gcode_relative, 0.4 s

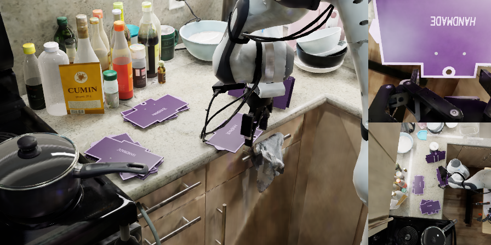R 515 -210 5, 0 0 -100, 34 -94 0, 88. Camera -243 638 764, 66 -52 -54, -62 -78 0

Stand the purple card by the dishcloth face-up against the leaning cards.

G91 G1 X-17.2 Y-6.2 Z18.5 A0.9 B-2.6 C1.2 S88.4
